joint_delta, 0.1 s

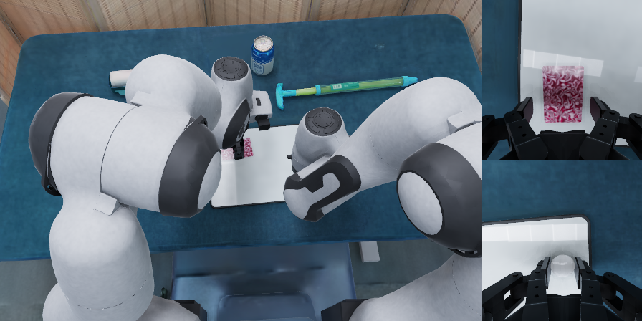R joints 9 11 13 -157 -11 167 77, 353 -90 26, 0 0 -100, -100 -1 0, 28. L joints -18 18 -2 -138 0 156 15, 464 81 43, 0 0 -100, -98 -17 0, 68. Camera -36 58 1054, 41 1 -91, -1 -100 -1

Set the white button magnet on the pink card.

R500500500500500500500484 L516448500477496471519501
